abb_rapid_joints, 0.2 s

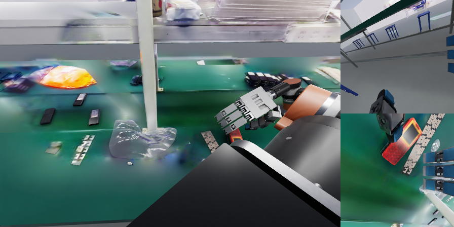R joints 91 -27 78 60 -32 98 -140, 290 -598 121, 35 -12 -93, -64 -76 -14, 68, tips -99 -55 142, -117 -137 144, -91 -155 141, -64 -172 138. L joints -53 -76 -135 92 -81 -107 13, 297 482 -146, 88 30 -38, 29 -95 -8, 144, tips -104 36 147, -157 205 127, -127 221 127, -95 235 127. Torso joints 483. Base. Head -40 43. Camera 112 -39 662, 56 -47 -68, -64 -77 0
T_ROB_R: MoveAbsJ [90.8,-26.7,78.0,59.7,-32.0,97.8,-139.5], vmax, fine, tool0;
T_ROB_R: g_MoveTo 68.0;
T_ROB_R: Set_thumb [-99.3,-54.8,142.2];
T_ROB_R: Set_index [-117.1,-137.3,144.0];
T_ROB_R: Set_middle [-90.6,-154.8,141.2];
T_ROB_R: Set_ring [-64.1,-172.1,138.4];
T_ROB_L: MoveAbsJ [-52.9,-76.2,-135.4,91.7,-80.5,-107.4,13.1], vmax, fine, tool0;
T_ROB_L: g_MoveTo 144.4;
T_ROB_L: Set_thumb [-104.4,35.5,147.1];
T_ROB_L: Set_index [-157.2,205.0,126.9];
T_ROB_L: Set_middle [-126.5,221.1,126.8];
T_ROB_L: Set_ring [-94.7,234.8,126.7];
Set_torso [482.9];
Set_base [0.0,0.0,0.0];
Set_head [-39.9,43.0];

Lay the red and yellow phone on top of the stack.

T_ROB_R: MoveAbsJ [88.1,-24.9,81.1,63.4,-30.7,96.6,-137.2], vmax, fine, tool0;
T_ROB_R: g_MoveTo 72.2;
T_ROB_R: Set_thumb [-99.3,-54.9,142.1];
T_ROB_R: Set_index [-116.7,-136.6,143.9];
T_ROB_R: Set_middle [-90.2,-154.2,141.1];
T_ROB_R: Set_ring [-63.7,-171.4,138.3];
T_ROB_L: g_MoveTo 144.5;
T_ROB_L: Set_thumb [-104.6,35.5,147.1];
T_ROB_L: Set_index [-157.1,204.9,127.0];
T_ROB_L: Set_middle [-126.9,221.6,126.4];
T_ROB_L: Set_ring [-94.6,234.5,126.8];
Set_head [-39.9,42.9];
